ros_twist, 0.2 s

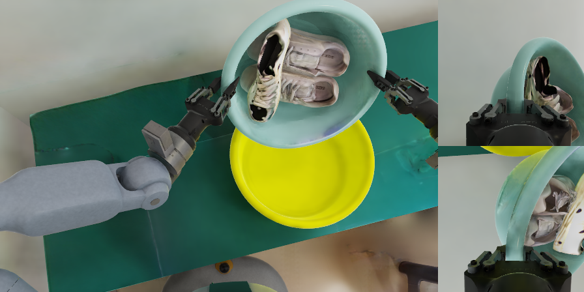R 543 -369 359, 80 58 -14, -52 79 33, 27. L 540 -41 377, 77 -63 -11, -58 -76 27, 28. Camera 162 13 1085, 30 -2 -95, -7 -100 0

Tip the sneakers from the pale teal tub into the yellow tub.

right_twist: {linear: {x: -0.003, y: -0.005, z: -0.006}, angular: {x: 0.01, y: -0.01, z: -0.01}}
right_gripper: {position: 0.000}
left_twist: {linear: {x: 0.002, y: -0.003, z: -0.006}, angular: {x: 0.02, y: -0.01, z: -0.01}}
left_gripper: {position: 0.000}
